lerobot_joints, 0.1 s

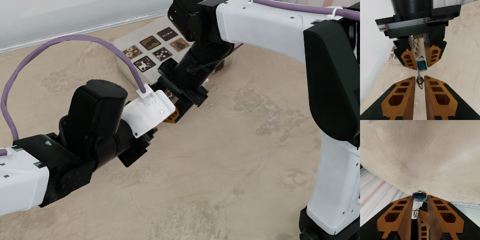R joints 15 102 78 -56 -36 67, 324 -119 121, -1 61 -80, -75 -53 -39, 22. L joints -55 97 62 2 -8 27, 299 -82 144, 58 -59 -56, -81 -38 -44, 13. Camera -120 -12 697, 57 -19 -80, -33 -94 -1
{"right_j1.pos": 15.4, "right_j2.pos": 101.6, "right_j3.pos": 77.7, "right_j4.pos": -55.9, "right_j5.pos": -36.3, "right_j6.pos": 67.0, "right_grip.pos": 24, "left_j1.pos": -55.5, "left_j2.pos": 97.5, "left_j3.pos": 61.5, "left_j4.pos": 1.9, "left_j5.pos": -8.2, "left_j6.pos": 27.4, "left_grip.pos": 14}

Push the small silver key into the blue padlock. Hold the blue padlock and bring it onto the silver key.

{"right_j1.pos": 15.4, "right_j2.pos": 101.6, "right_j3.pos": 77.7, "right_j4.pos": -55.9, "right_j5.pos": -36.3, "right_j6.pos": 67.0, "right_grip.pos": 13, "left_j1.pos": -56.0, "left_j2.pos": 99.4, "left_j3.pos": 61.7, "left_j4.pos": 1.2, "left_j5.pos": -9.8, "left_j6.pos": 26.0, "left_grip.pos": 6}
